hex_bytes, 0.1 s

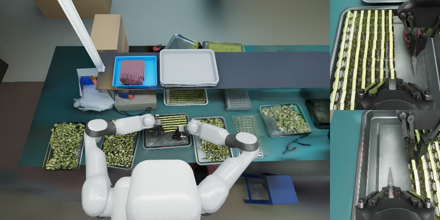R 84 1325 332, -42 91 -4, -8 0 100, 11. L 13 1317 381, 42 91 3, 8 0 -100, 15. Camera 1339, 1 92 40, 100 -2 0

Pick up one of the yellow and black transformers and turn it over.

7FF8087FC800800800FFF800800800800800800D47
